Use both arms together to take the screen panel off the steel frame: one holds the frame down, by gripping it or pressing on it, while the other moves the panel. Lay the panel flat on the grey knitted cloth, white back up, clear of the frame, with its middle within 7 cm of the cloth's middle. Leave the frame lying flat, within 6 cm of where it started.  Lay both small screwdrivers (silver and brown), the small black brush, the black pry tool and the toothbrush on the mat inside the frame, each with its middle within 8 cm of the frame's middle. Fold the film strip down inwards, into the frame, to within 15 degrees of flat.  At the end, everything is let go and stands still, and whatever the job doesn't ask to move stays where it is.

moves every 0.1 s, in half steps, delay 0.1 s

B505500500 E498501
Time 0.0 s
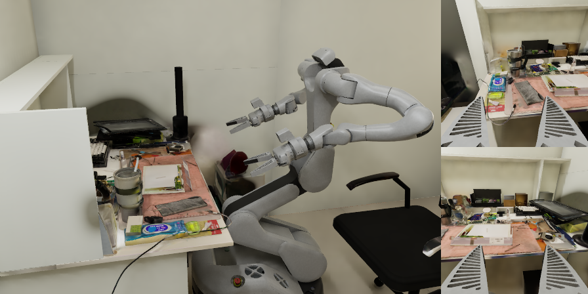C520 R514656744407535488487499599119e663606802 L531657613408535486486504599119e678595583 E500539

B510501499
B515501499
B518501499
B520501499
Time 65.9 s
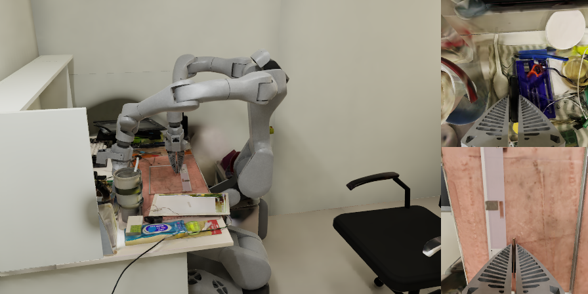C520 R451699701499600509401501486004e464587761 L388699630474596495483500599015e472570603 E500539

R495502494 L502500500500500498485
R500508496 L500500502500500500485
R500510496e493472487
R502512496e493464485
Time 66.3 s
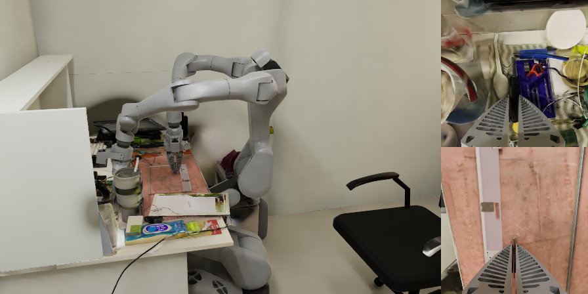C520 R451702701500600509401501486004e464584759 L388699631474597495483500599015e472570603 E500539

R489496489
R493496491
R498498496
hold
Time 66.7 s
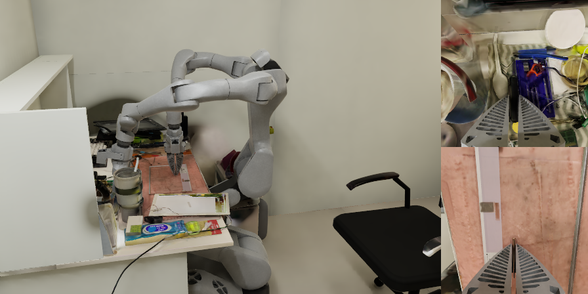C520 R450701700498600509401500486004e463580758 L388699631474597495483500599015e472570603 E500539

hold
hold
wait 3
R502500500500500500514 L500472498
R502500500500500500513 L500442498
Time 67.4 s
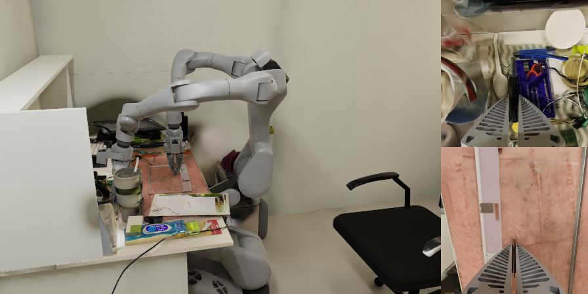C520 R450701699499600508401500486004e463579758 L388699630474597495483500599015e472569602 E500539

R500472500500500500511e499456494 L515434513500512500490
R500446500e501432494 L528440524500522500490
R471438516 L539464531500530500490
R460452541 L543484534500534500490
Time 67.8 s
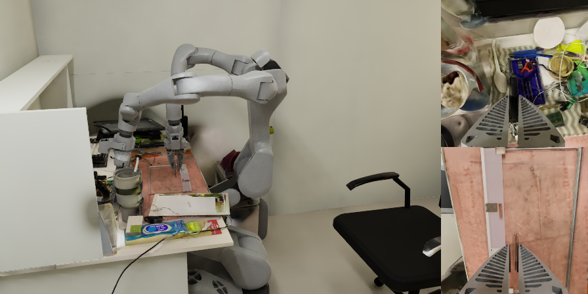C520 R450694701500600509401501486014e464572759 L393687634474597499496500600015e474562598 E500539

R467470533 L534496525500526500490
R465484533500504502500 L530498521500522500490
R460494549e518472528 L532500521500522500490
R451494558e521472534 L536500525500526500490
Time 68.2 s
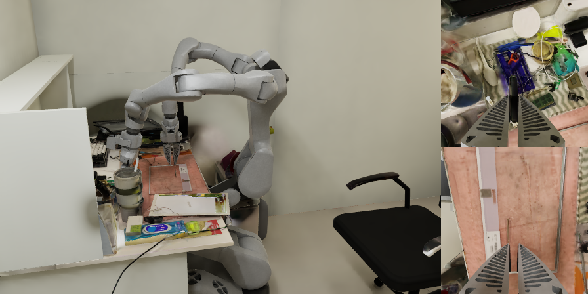C520 R443691711500600510401501487014e467565764 L400687639475597503513500599015e476559595 E500539

R463490533 L523500516500518500490
R465490533498504502505 L525500516500516500490
R460494549500504500505 L530500521500522502490
R451494558 L536500527500526500490
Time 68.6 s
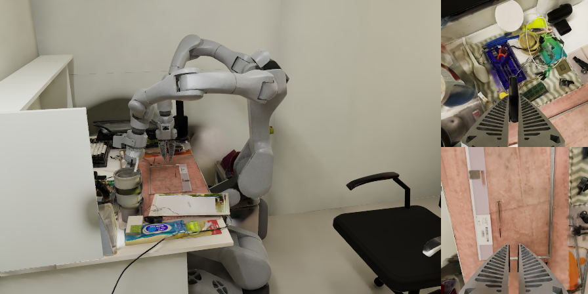C520 R436690720500600510401501489018e470562769 L406687643475597507527500596015e478557593 E500539

R465494535 L525498518500518500490
R467494535498504502500 L523498518500518500490
R460496551 L528498522500522500490
R453494560 L536498527500526500490
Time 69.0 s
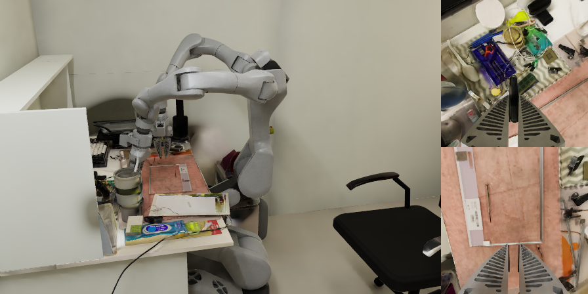C520 R429690729500600509400501490018e473561774 L411687647477597510540500592015e479557591 E500539

R467494535 L525498518500516500490e505506486
R467496535500504500500e509514517 L525498518500516500490e503508486
R460500551e510518521 L535506519500522500490
R457504559498504500500 L542506526500528500490
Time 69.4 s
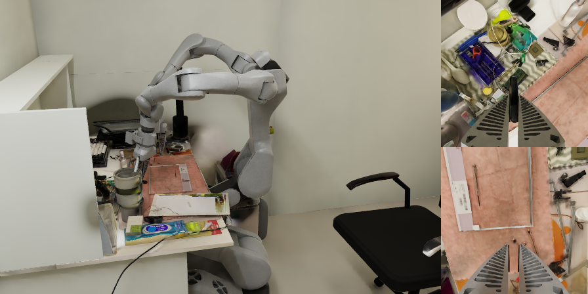C520 R423688737500600510400500491018e475562777 L415686650477597513550500587015e479557589 E500539

R477504538 L527502516500518500490
R484524525 L534500523500522500490
R484544525 L545498534500532500490
R492538519 L557498543500540500490
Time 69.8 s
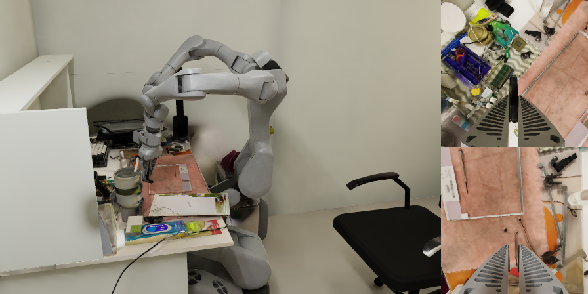C520 R416692745500600509400500493018e476565779 L424687656481597517566500575015e480556588 E500539

R499518508 L555498541500540500490
R500506502 L557500541500540500490
R498504502 L557500541500540500490e498512496
R500504502 L559498541500540500490e496514498
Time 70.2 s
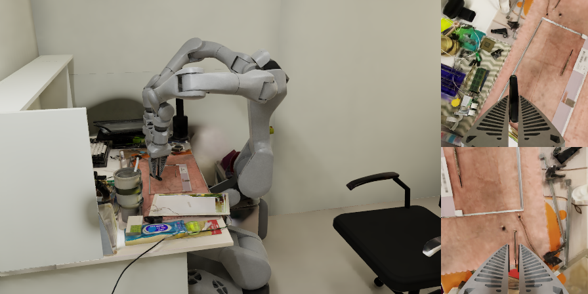C520 R416694746500600509400501493018e476567779 L434685664485596522584501554015e480556588 E500539

L565506536498540498490
L563504539500540498490
L561502543500540500490
L555512539500536500490
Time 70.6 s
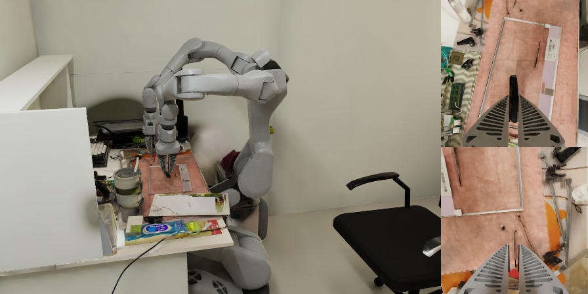C520 R416694746500600509400501493018e476567779 L446686671492597525596500529015e479557589 E500539

L549522536500534500490
L532542523500520500490
L517554513502508498490
L505546506
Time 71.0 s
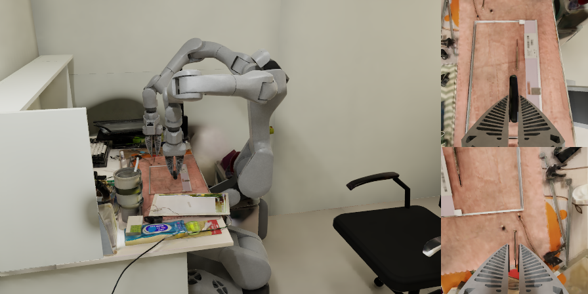C520 R416694746500600509400501493018e476567779 L452693675496597525599500515015e477560592 E500539

L504532504e492534499
L504522504e494526498
L504520500
L498510500
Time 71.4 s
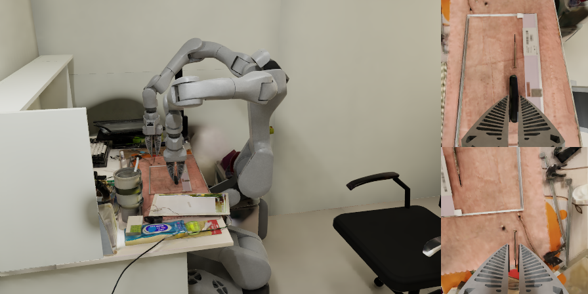C520 R416694746500600509400501493018e476567779 L453698676497597526599499514015e476564592 E500539

L498504502
L498502504
L498502504
L498502502500502502514
L498502502500502502513
